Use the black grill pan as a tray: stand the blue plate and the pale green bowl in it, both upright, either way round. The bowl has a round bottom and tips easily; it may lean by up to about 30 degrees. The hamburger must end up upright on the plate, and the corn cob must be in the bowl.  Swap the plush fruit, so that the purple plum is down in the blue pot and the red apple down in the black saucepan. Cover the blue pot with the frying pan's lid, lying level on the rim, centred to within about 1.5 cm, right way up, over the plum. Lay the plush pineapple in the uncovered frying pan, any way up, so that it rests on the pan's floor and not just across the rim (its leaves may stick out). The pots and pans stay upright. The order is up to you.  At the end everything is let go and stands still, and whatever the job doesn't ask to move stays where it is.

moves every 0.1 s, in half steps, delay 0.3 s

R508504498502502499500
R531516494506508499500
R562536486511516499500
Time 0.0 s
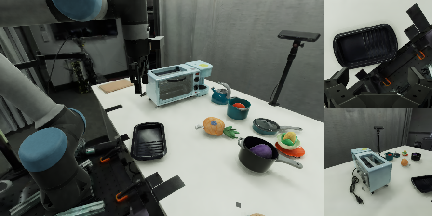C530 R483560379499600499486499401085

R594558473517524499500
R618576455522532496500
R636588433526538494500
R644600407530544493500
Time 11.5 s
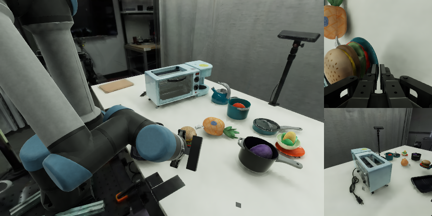C530 R514614364524571567475571434005

R394500570504464500496
R434500543503478501496
R470500516502490499496
R494502505
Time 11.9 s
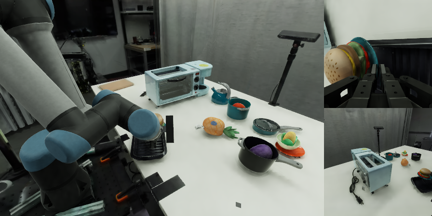C530 R488614387499568573500573432005

hold
hold
hold
hold
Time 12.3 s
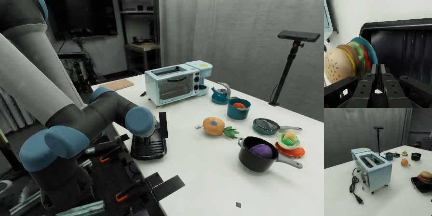C530 R482614390494568573505574433005

R498510501
R498522501
R498530501
R500530500
R500530500
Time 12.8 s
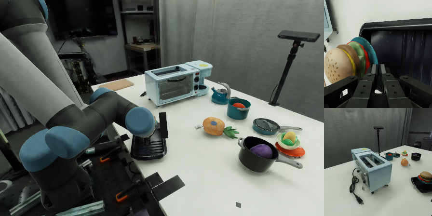C530 R482615390494568573505574433005

R500530500
R498530501
R498530501
R500526500
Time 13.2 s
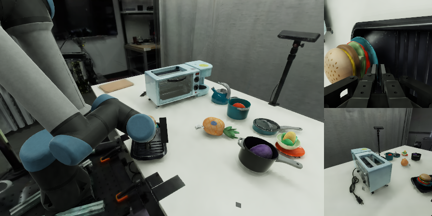C530 R482620390494568573505574433005

R500522500
R500518500
R498516501
R500510500
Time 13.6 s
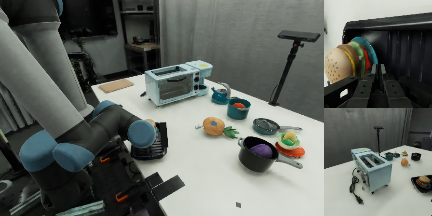C530 R482625390494568573505574433005

hold
R500500500497500499514
R500500500497500499510
R500500500498500501510
